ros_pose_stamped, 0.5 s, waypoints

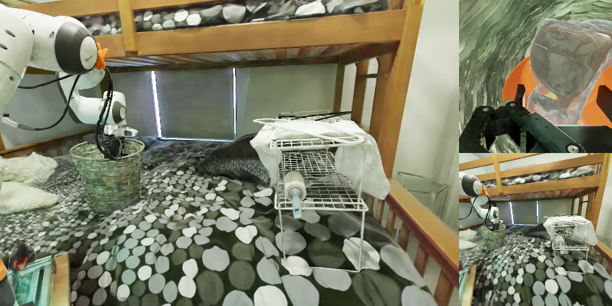R 301 567 165, -15 -6 -99, -37 93 0, 80. Camera 210 -486 533, 52 80 -30, 83 -55 -4
pose: {position: {x: 0.3015, y: 0.5671, z: 0.1645}, orientation: {x: 0.186, y: -0.979, z: 0.015, w: 0.082}}
gripper: {position: 0.0796}

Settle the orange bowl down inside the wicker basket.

pose: {position: {x: 0.3077, y: 0.5709, z: 0.1592}, orientation: {x: 0.188, y: -0.980, z: 0.009, w: 0.061}}
gripper: {position: 0.0663}
